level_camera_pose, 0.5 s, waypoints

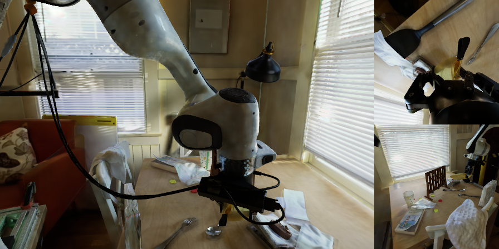R 135 366 522, 12 95 28, -91 -1 42, 73. Camera 494, 0 23 97, 100 -1 0
R534591380512595528409499542073

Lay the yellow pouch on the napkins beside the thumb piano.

R579592373522597512452499588033
